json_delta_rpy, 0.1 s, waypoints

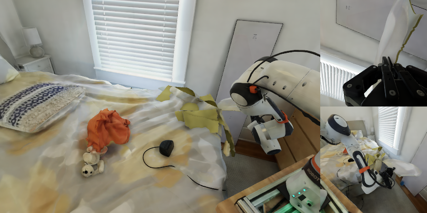R 534 -325 77, 89 -45 12, -3 -33 -94, 8. Camera -68 646 712, 75 -35 -56, -40 -91 4

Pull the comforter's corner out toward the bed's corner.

{"arm": {"position": {"x": 1.0, "y": 0.6, "z": 6.0}, "rotation": {"roll": -0.5, "pitch": -0.8, "yaw": -0.3}, "grip": 0.00}}
